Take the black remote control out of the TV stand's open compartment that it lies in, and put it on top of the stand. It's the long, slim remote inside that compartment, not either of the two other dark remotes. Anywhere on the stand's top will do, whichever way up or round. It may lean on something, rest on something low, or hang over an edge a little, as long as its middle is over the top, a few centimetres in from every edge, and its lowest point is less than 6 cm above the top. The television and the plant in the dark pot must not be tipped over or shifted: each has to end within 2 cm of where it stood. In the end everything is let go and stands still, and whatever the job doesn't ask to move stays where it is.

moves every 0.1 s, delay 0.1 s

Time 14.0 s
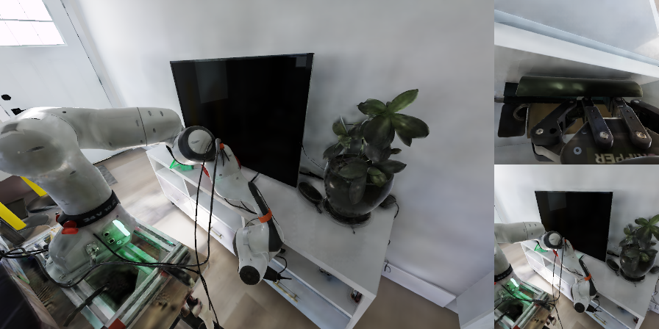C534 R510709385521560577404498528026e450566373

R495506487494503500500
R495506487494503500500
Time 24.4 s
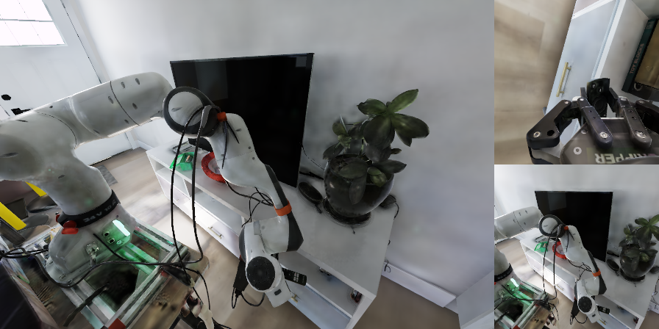C534 R514688336515588545533452582037e462532357

R500406495502500502490
R496404502
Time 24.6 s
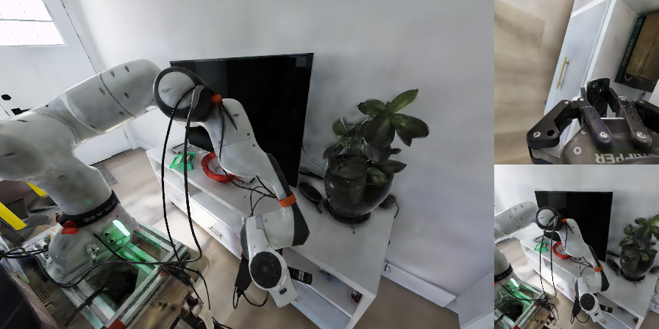C534 R516676334515588545533453582037e461523356

R490410523497500504490
R486418542493500506490
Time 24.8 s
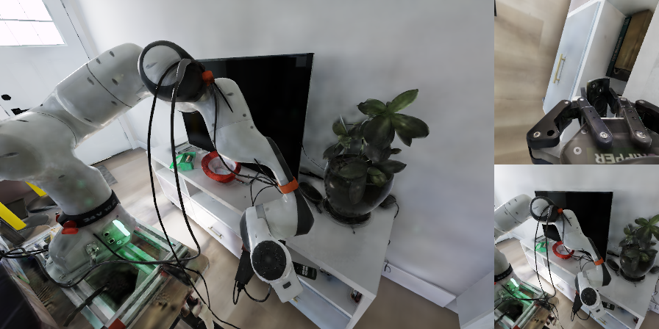C534 R517663334515588545533453582037e458512358

R483440564487499508490
R482459577481499509490
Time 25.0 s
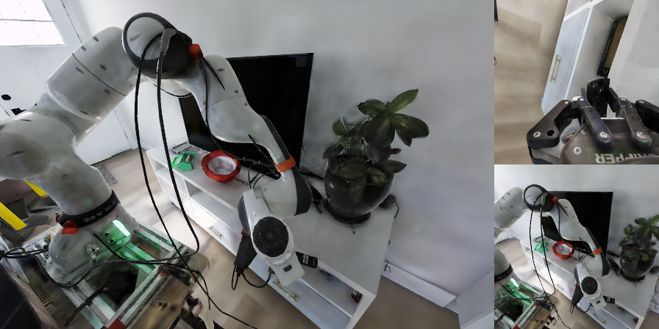C534 R516653341512590541535457583037e453503363

R482477580478499510490
R484488576477499510490
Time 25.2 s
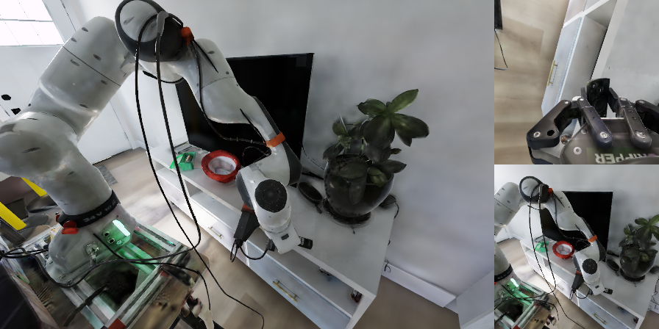C534 R514649355507594532536468587037e446499373

R488494566478500509490
R493496556480501507490
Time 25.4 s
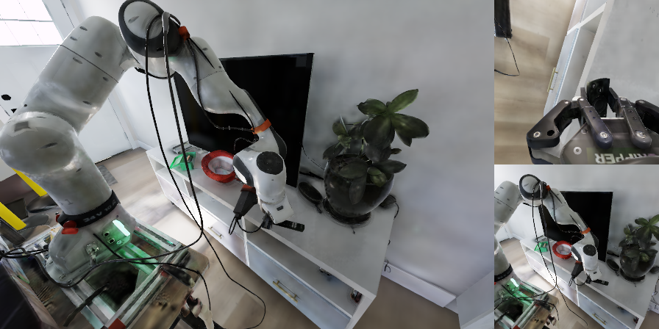C534 R511648369501598522537479591037e439497382

R498499546483501505490e474512537
R504502541485501504490e480517531
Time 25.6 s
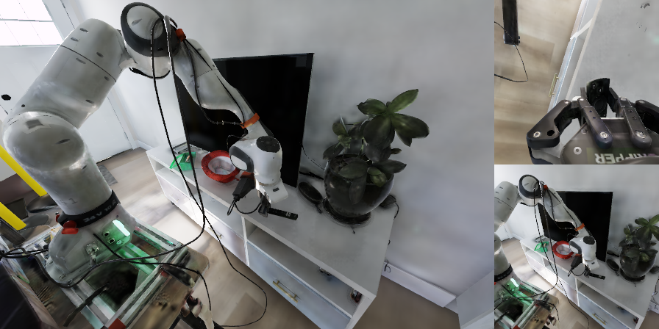C534 R508647379497599514538488592037e433498389

R507510535488500503490
R509516531491500502490
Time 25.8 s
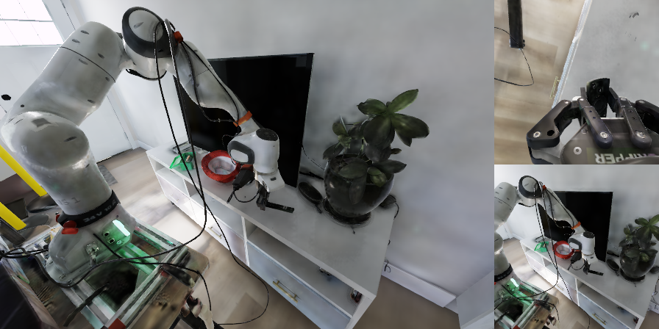C534 R508648386496600508538494592037e430499393

R508523523494500501490
R508529517495500501490
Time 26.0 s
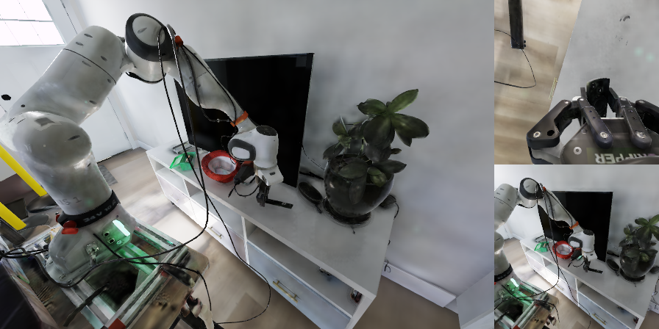C534 R508650391496600505539497592037e429502396

R507531510497500502490
R507531506
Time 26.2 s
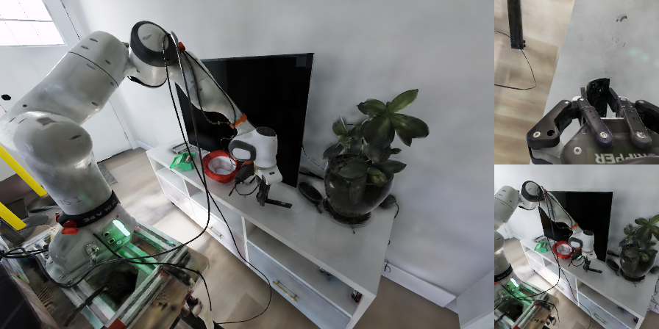C534 R508654393495600503539499592037e429506398

R507527503
R508523502
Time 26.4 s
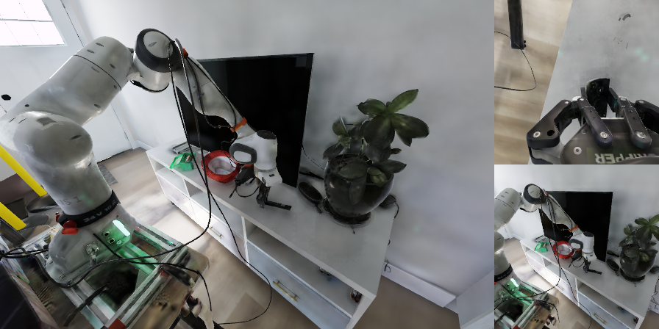C534 R507657394495600502538501592037e429509399

R509516502
R509510503
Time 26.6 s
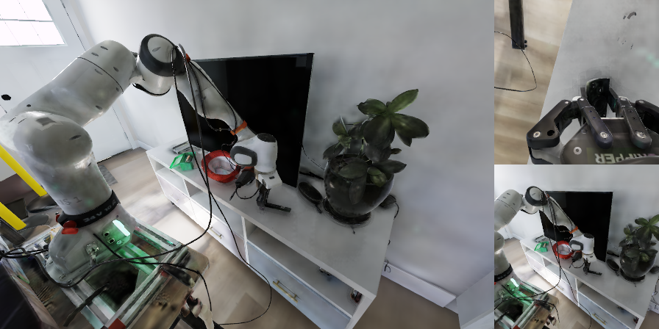C534 R507660393494600501538501592037e430511399

R509505503
R507503504
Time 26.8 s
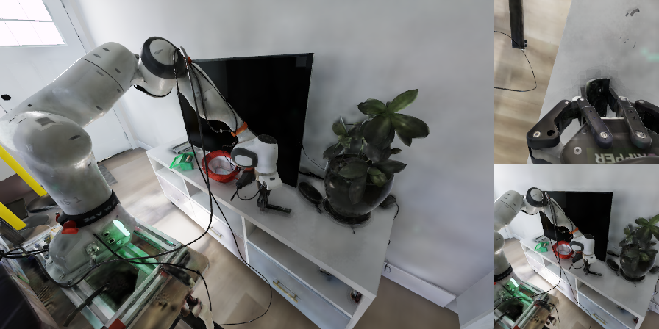C534 R508661393494600501538501592037e431512399

R506503504
R506503503
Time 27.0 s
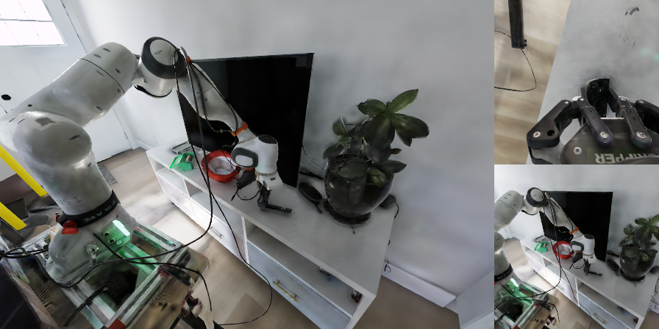C534 R508661394494600501538501592037e431512399

R505503502
R504503501
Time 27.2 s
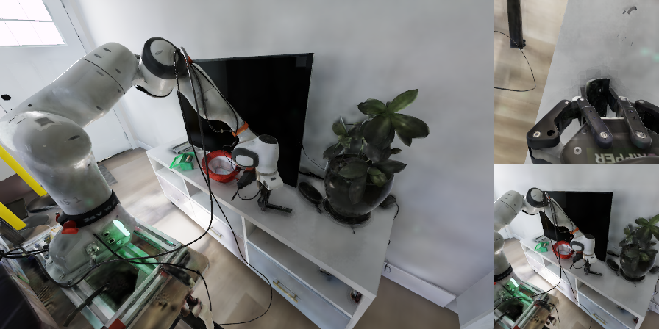C534 R509661394495600502539500592037e431512399

R501502501
R499501501
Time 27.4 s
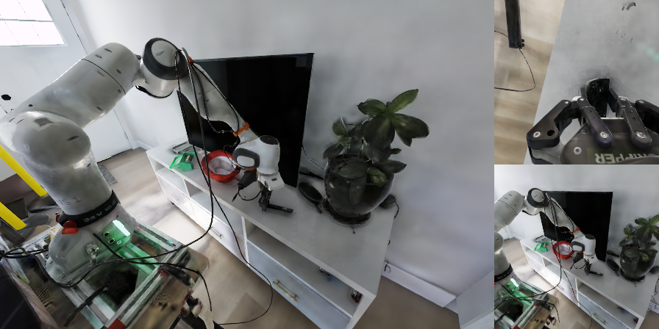C534 R510661394494600503539500592037e432513398

R498501501
R498500501
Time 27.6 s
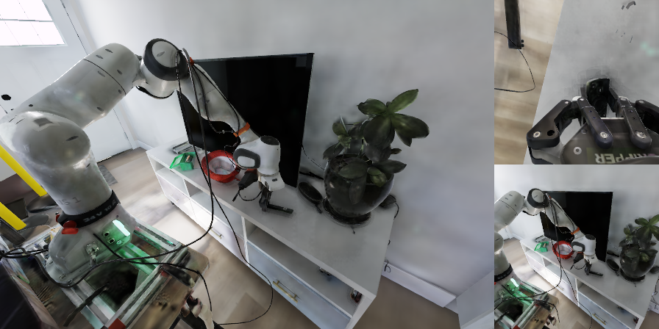C534 R510662394494600503539500592037e432513398

hold
hold
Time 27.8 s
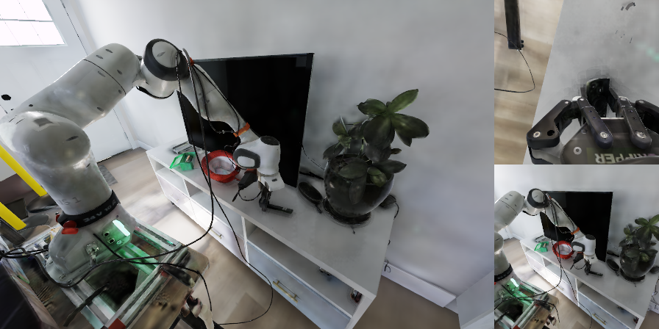C534 R510662394494600503539500592037e432513398

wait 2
R500499500500499499529
R500499500500499499529
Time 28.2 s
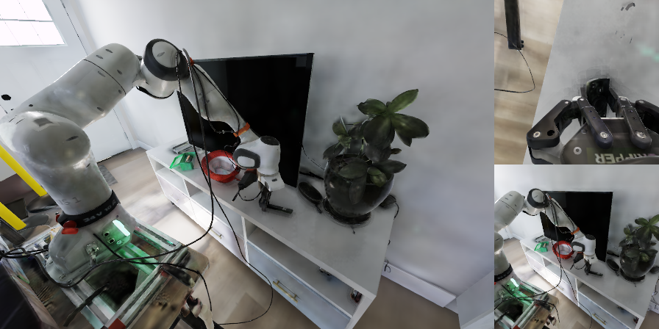C534 R510662394494600503539500592037e432513398

R500499499499499499529
R499499499499499499522
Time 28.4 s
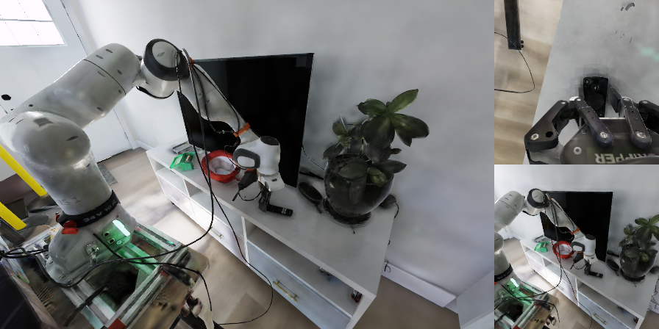C534 R510662394494600503539500592052e432513398

R500499499499499499513
R500499499499499499505
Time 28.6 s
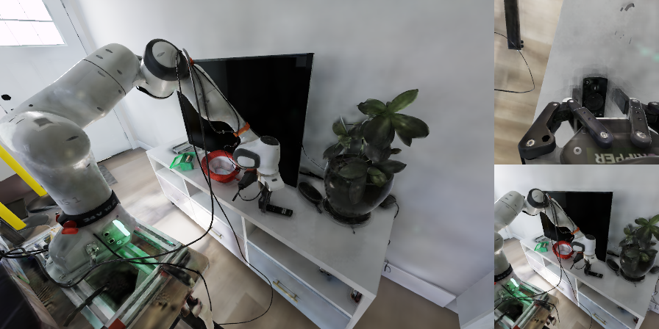C534 R509662395494600503539500592066e432513399

R500499498
R501499497
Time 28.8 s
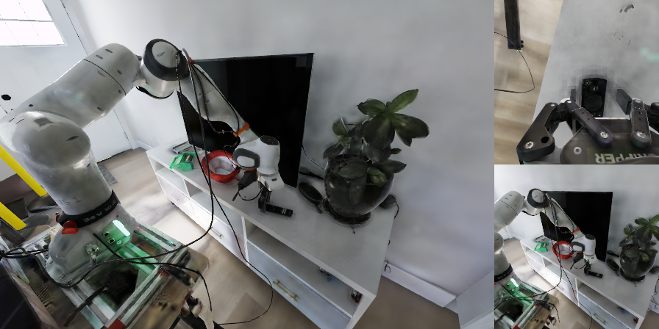C534 R509662395494600503538500592066e432513399

R500499497
R500499497
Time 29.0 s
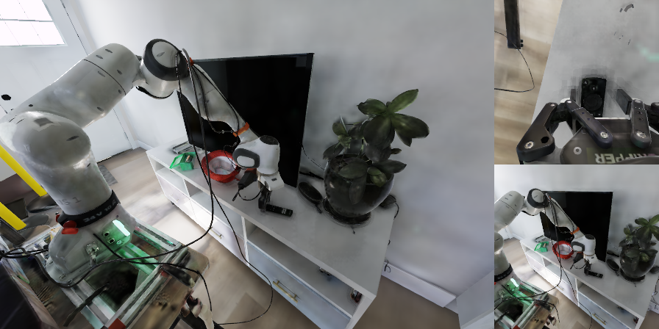C534 R510662395495600503538500592066e432513399

R499499498
R499500499
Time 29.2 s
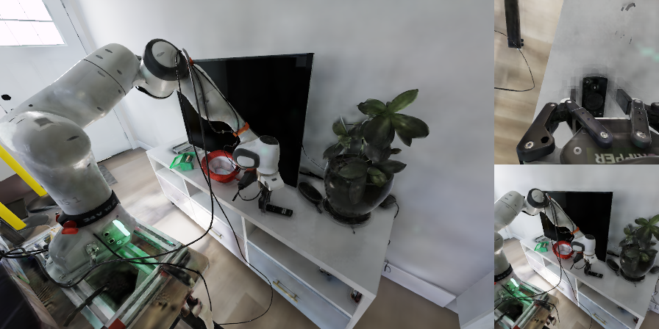C534 R510661394495600502538500592066e432513399

hold
R500488499
